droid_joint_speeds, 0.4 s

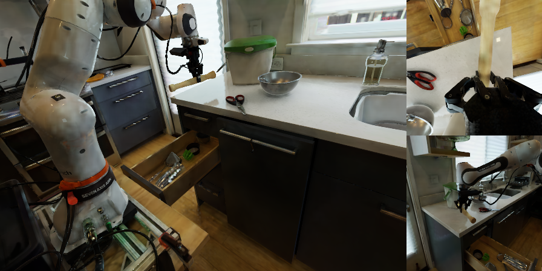R joints 2 35 20 -80 -13 115 40, 692 207 83, 3 0 -100, 29 96 1, 36. Camera -81 -571 368, 60 62 -50, 66 -74 -13

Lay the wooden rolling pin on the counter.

[0.10, 0.32, -0.04, 0.45, -0.06, -0.13, -0.03, 1.00]
